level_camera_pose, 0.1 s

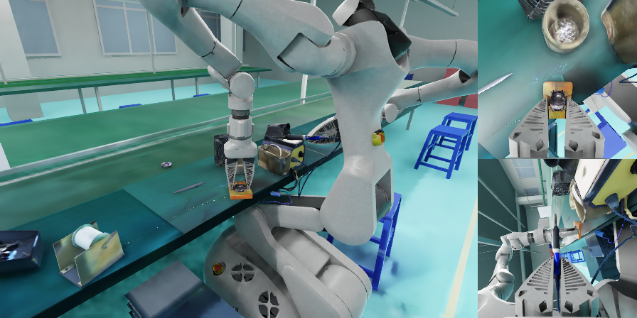R 249 282 815, -88 16 -45, 21 97 -8, 14. L 6 437 763, 0 100 0, 99 0 12, 45. Camera 462, 0 40 91, 100 -1 0
R562571454412516455521597492014 L502609441500600500599500512045

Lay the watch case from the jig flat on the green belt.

R564568455411514456520598491000 L502609441500600500599500512036
